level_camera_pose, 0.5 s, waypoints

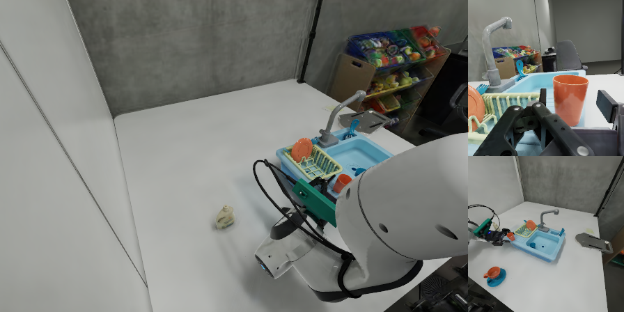R 333 508 456, 74 -10 66, 67 14 -73, 65. Camera 640, 1 66 75, 100 -2 0
R583627364574490566567514427065

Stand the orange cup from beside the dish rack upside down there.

R583628366572492569570513430025
